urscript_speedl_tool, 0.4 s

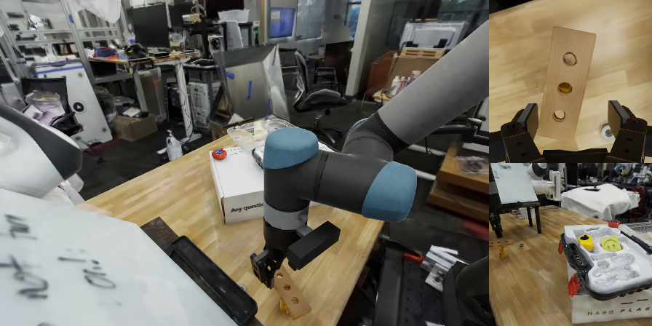R 59 437 304, 0 100 0, -82 0 -58, 58. Camera 559, -2 50 86, 100 4 0

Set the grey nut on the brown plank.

speedl(in_tool([-0.077, 0.041, 0.008, 0.00, 0.00, -1.28]), a=5)
rq_move(110)
